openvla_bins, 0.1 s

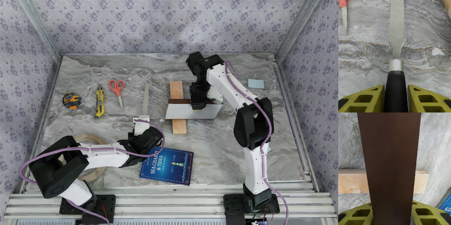R 106 -35 989, -13 50 86, 7 87 -49, 22. L -107 76 1001, -1 -38 92, 100 2 2, 20. Camera 971, 0 -49 -87

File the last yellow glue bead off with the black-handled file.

128 128 128 128 128 128 0 128 128 128 127 128 128 0
